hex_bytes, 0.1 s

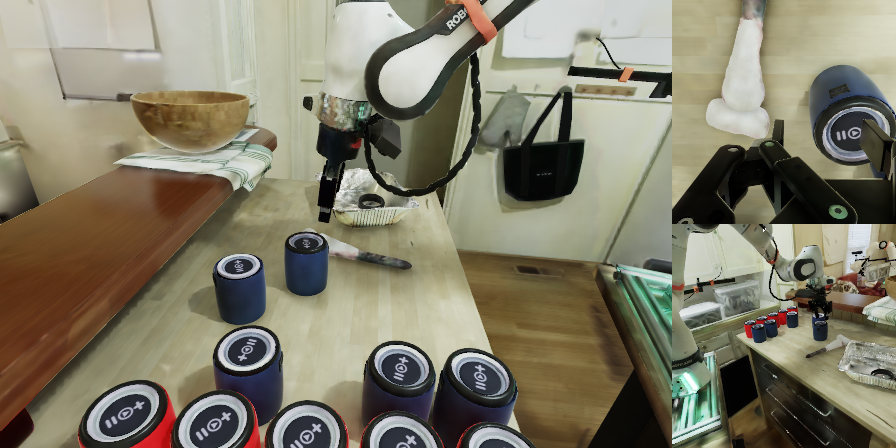R -6 291 629, -12 99 9, -14 7 -99, 57. Camera 440, 2 45 89, 100 -4 0

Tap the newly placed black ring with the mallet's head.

83D75380E7DA84485656C
